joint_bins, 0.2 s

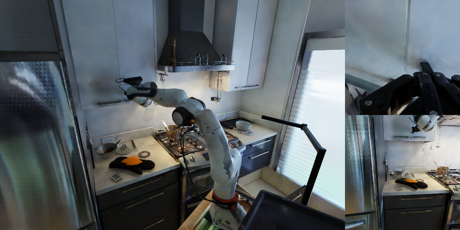R joints 10 29 -11 -71 42 174 141, 901 -14 594, 96 5 -27, 6 -100 1, 1. Camera -274 707 870, 64 -70 -33, -74 -68 0

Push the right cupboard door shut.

127 108 134 101 132 135 121 2
